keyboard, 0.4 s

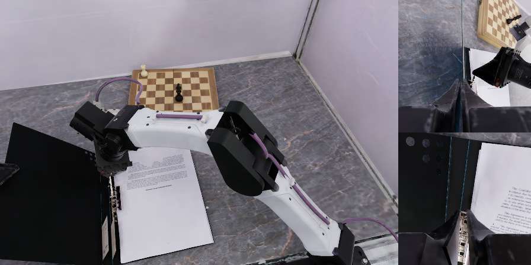R -223 675 420, -36 87 35, 91 23 35, 10. L -387 537 340, 14 40 91, 74 -65 17, 2. Camera 717, 1 77 63, 100 -1 0

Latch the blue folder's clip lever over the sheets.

R> d6 r23 s26 i5 e1 x3 L> x2
